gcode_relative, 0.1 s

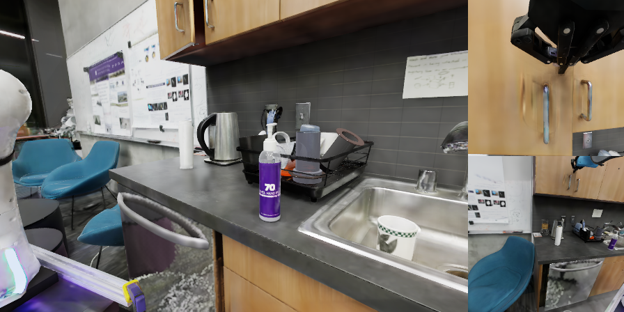R 632 -41 688, 80 -44 -41, -48 -88 0, 1. Camera -172 -570 240, 90 38 -19, 38 -92 -3

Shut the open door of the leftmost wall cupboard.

G91 G1 X5.1 Y-2.1 Z0.0 A0.0 B0.0 C0.0 S1.6
